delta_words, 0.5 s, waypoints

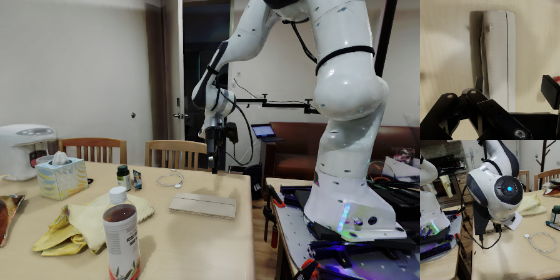R 15 273 667, -2 76 -65, -20 -64 -74, 70. Camera 390, 0 23 97, 100 -1 0

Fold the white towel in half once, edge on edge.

R right 11 up 29 near 2 tipaway 4 ccw 1 tipright 3 open 1
